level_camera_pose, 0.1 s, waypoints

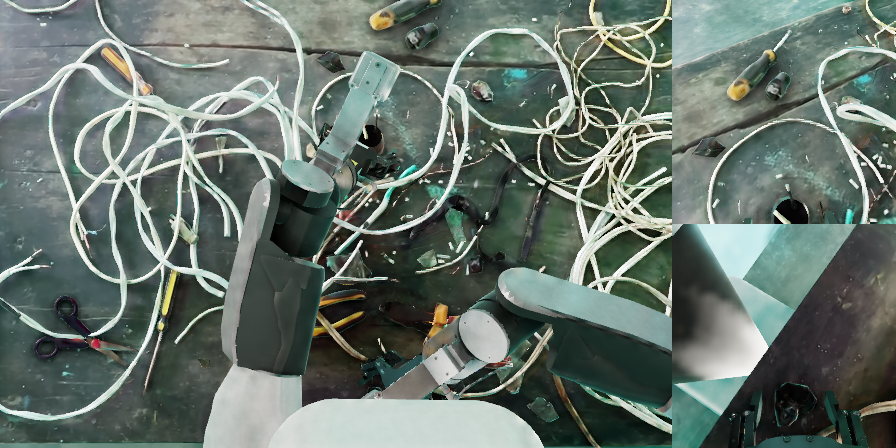R 58 1062 28, -42 86 -28, -55 0 83, 60. L 38 1045 360, 29 79 54, 88 0 -47, 70. Camera 1085, 0 97 23, 100 0 0
R515765257458586472445500583060 L509761340529579554588500453070

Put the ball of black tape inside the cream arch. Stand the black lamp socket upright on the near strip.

R514768257458586472445500583020 L510764342529580553588500452031
